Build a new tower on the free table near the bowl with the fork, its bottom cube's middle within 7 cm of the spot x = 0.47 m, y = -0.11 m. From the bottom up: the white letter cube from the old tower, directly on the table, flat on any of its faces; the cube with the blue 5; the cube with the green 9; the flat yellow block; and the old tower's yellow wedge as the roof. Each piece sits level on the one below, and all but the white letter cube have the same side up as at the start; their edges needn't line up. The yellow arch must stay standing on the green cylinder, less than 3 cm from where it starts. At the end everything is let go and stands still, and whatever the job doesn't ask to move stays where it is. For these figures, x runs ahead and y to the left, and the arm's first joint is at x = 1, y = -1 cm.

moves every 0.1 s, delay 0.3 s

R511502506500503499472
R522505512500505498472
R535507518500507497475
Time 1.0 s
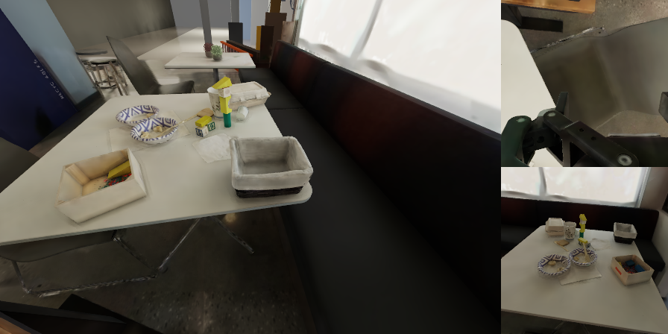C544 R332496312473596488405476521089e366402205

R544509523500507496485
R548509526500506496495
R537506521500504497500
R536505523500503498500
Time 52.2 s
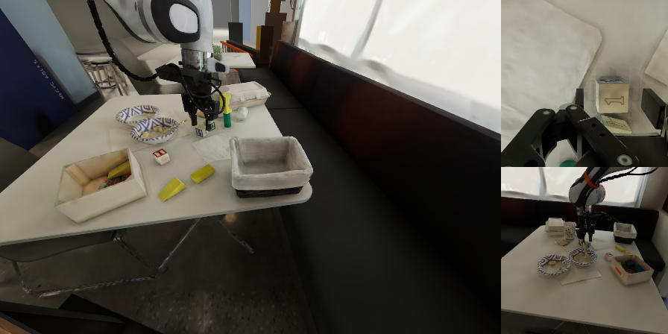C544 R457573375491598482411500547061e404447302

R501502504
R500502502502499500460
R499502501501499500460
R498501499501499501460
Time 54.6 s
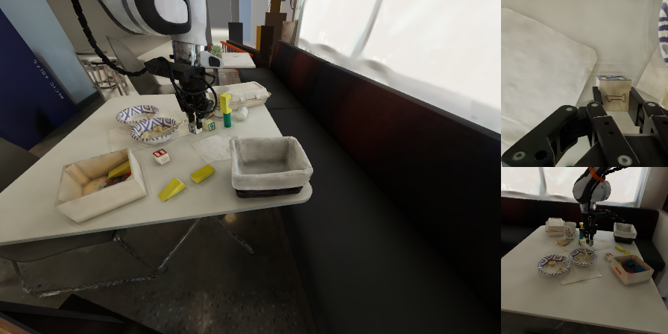C544 R453568369490598485413499548030e402437297

R475481456500510498490
R477484458500510497490
R480486461500509497490
R483489467500508497490
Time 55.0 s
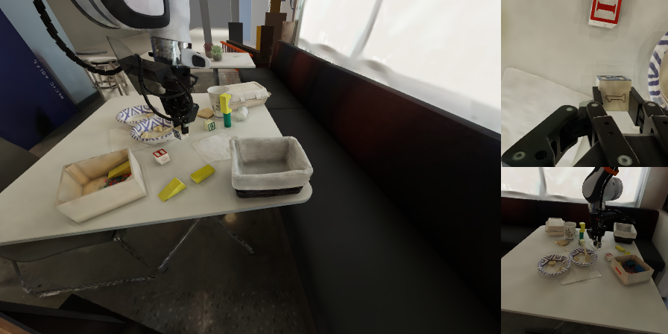C544 R445565356488598485416498554030e399426290

R486490474500508498490
R491491481501507498490
R495495488501507497490
R499498494500508497490
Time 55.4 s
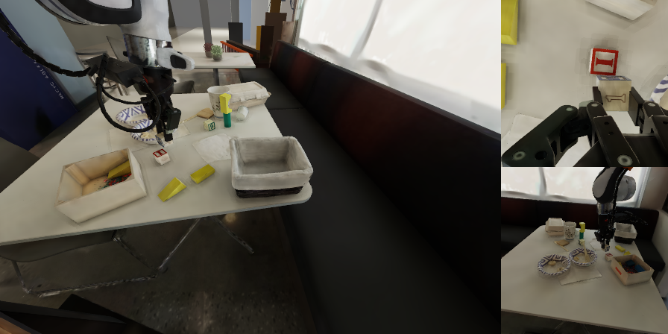C544 R438564344488598485419499558030e395418284

R500501498500508497490
R502502501500507498490
R503501502500507498490
R505502504500506498490
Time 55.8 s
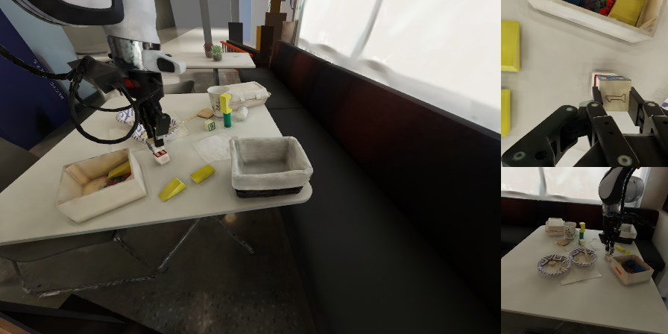C544 R435564338487598486421499562030e394415281

R507504506500505497490
R507504507500504497490
R508503507500503497490
R508502508500503498490
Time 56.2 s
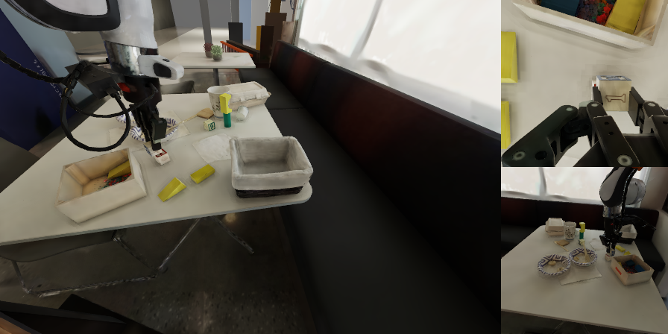C544 R434566337486598486423498564030e393415281

R508502509500503498490
R508502509500503498490
R508502509500503498490
R507501508500503498490
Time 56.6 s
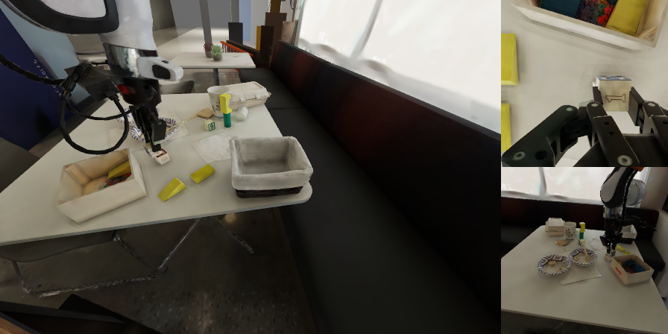C544 R434566336487598486424499565030e393415281

R506501507
R504501505
R503501503
hold
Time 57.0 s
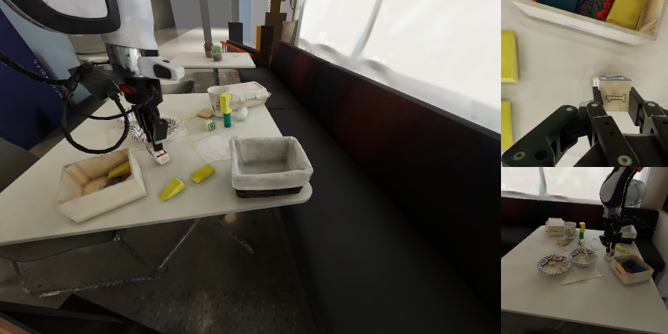C544 R435566337488598487425499566030e393416282

hold
hold
R499499499
R498499499
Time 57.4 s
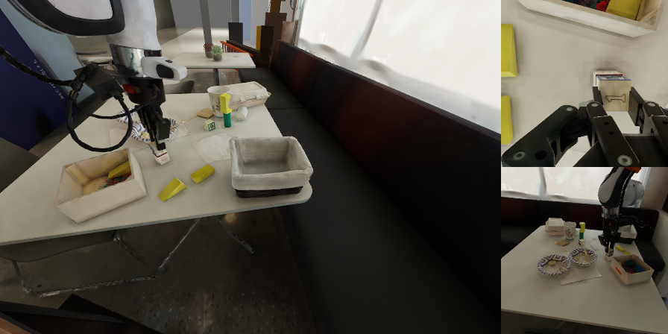C544 R436567339488599487426500567030e393417283

R498499499
R498499499
R499499499
R499499499
R499499499
R499499499
R499499499
R499499499
R499499499
R499499499
R499499499
R499500499
R499502499
R499502499
R499502499
R499502499499499500531
R499501499500499500531
R499501500500499500531
R499501500500499500523
R500501500500499500513
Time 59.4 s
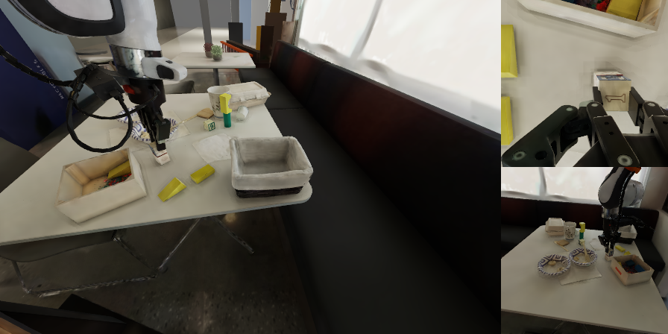C544 R436567339488598487426500567034e393417283

hold
hold
hold
hold
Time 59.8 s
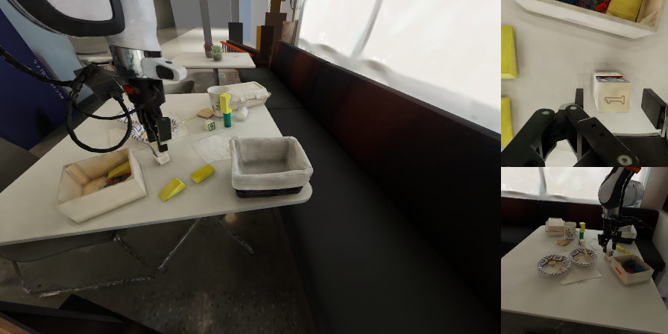C544 R436567338488598487426500567061e393417283

hold
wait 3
R503488503
R505475507
R512474520502500498500
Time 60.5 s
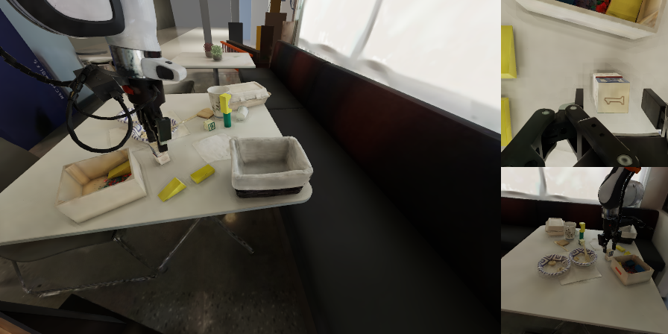C544 R436567338488598487425500567061e393417283

R519475531503500496500
R523481538504500495500
R518488528502501496500
R519496530502501495500
R521502534503501495500
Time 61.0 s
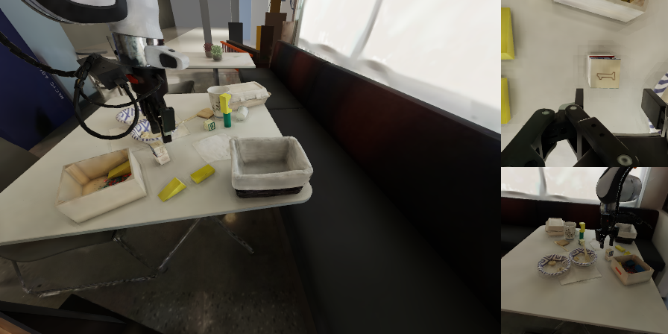C544 R439562345490599490425499566061e393416282

R525505541504501494500
R521506535503502494500
R522507538504502494500
R524507542505502493500
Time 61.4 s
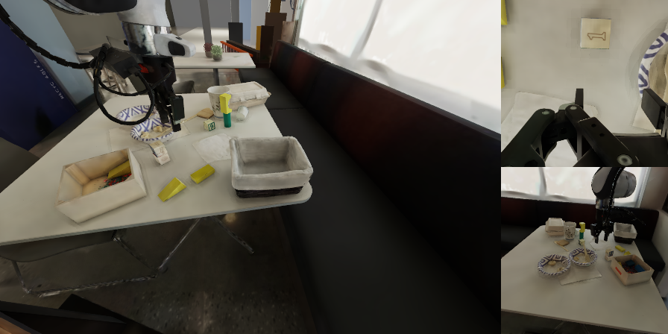C544 R443559353493600495424498565061e394418284

R527506547506503493500
R522506539504503494500
R521508539505503494500
R521510539505503494500
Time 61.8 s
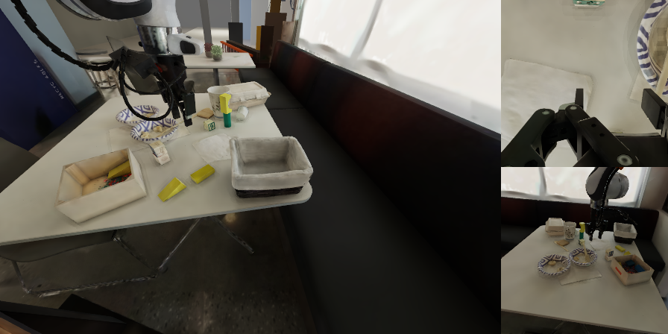C544 R449560363498600499424499565061e395422288

R521510538505503494500
R519510535504503495500
R516509531504503495500
R514510526504503495500
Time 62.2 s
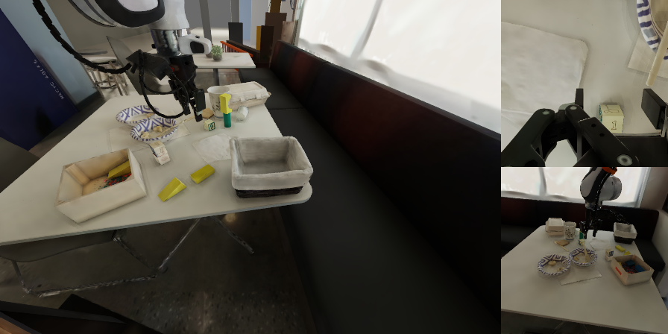C544 R454562373502600503424499565061e397427293

R511510521504503495500
R509510517504503496500
R508509515504503496500
R508508514504503496500
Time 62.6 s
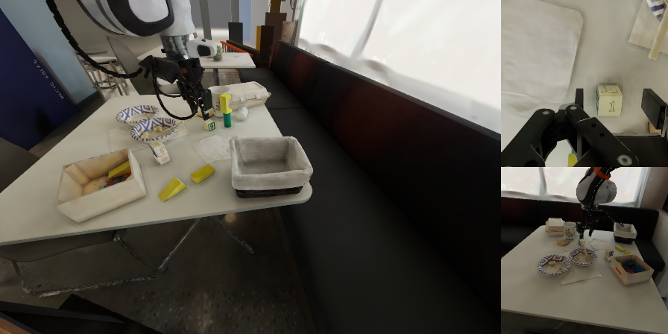C544 R457564379505600507424500565061e398432296

R507508514504503496500
R507508514504503496500
R505506512503503497500
R504503510503503498500
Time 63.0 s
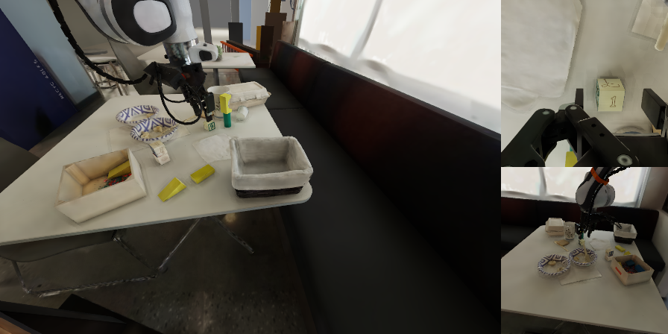C544 R459567382508599509424500565061e398435297

R504501509502503498500
R503500508502503498500
R503500508502503499500
R503500508502503499500
